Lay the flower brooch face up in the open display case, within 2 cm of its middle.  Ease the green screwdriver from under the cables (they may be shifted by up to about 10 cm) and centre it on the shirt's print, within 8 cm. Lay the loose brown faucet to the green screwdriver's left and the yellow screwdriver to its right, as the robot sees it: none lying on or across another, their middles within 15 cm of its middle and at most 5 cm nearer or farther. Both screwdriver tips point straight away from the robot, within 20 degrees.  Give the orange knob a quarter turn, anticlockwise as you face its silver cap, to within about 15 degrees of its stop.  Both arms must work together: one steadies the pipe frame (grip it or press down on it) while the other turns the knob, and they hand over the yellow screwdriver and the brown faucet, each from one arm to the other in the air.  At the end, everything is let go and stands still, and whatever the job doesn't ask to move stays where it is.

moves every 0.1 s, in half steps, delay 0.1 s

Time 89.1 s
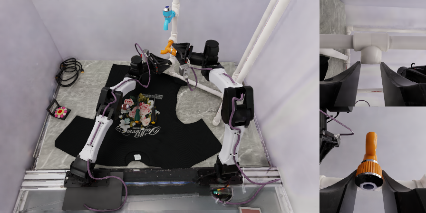C558 R523664432403505522493400493055 L525705449586497551494400505054

R510512522485514500510 L490490502506500499511
R534516544482526499506 L478482506510502498506
R535516548482528499500 L477480506510502498500
R532516545484528499500 L480480505509502496500
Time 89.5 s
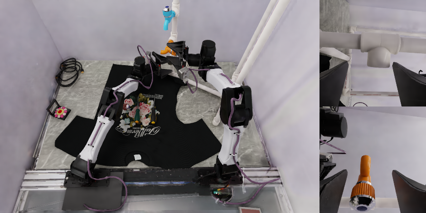C558 R518663427401504511495401491082 L528707449586500551495400508081

R526514541488524497500 L482480504509502496500
R518512534492520497500 L487482501507502497500
R509508524495516498500 L497486497505502497500
R504504518499512498500 L506490493
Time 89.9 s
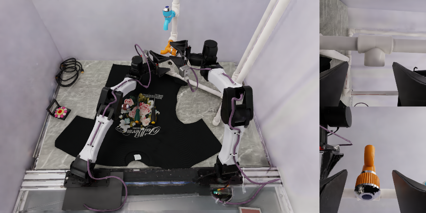C558 R521665430402505519494400497082 L525705450585498552494400505081

R497514493499506498500 L484480483504502498500
R492524468497502499500 L456468476504500498500
R492528459 L451464474
R491510447 L440442470510498498500
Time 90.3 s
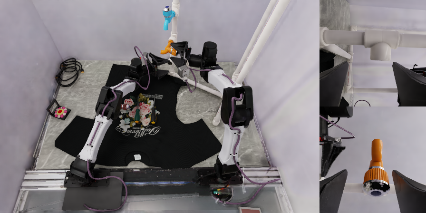C558 R523670431403507525493400502082 L523709447586500551495400507081

R489484443505496502500 L443426467515498495500
R488486441504494500500 L449438457514500496500
R490486450504494500500 L467450462512500497500
R491480456507494501500 L479468468507502497500
